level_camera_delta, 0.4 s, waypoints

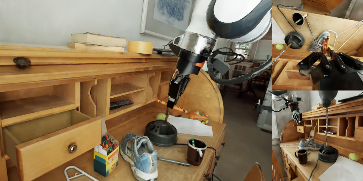R 131 159 492, -19 97 13, -51 1 -86, 19. Camera 436, 2 25 97, 100 -9 0

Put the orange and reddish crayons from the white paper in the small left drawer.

R339483408501500527481
